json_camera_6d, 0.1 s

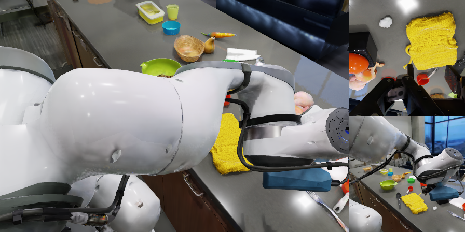R 256 88 731, 0 19 98, -100 -8 2, 50. Camera 786, 0 -72 -69
{"arm": {"position": [0.256, 0.088, 0.731], "rotation": [-0.081, 0.978, -0.194, -0.997, -0.080, 0.016], "gripper": 0.050}}

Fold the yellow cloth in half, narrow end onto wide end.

{"arm": {"position": [0.236, 0.133, 0.803], "rotation": [0.098, 0.994, -0.046, -0.989, 0.092, -0.117], "gripper": 0.050}}
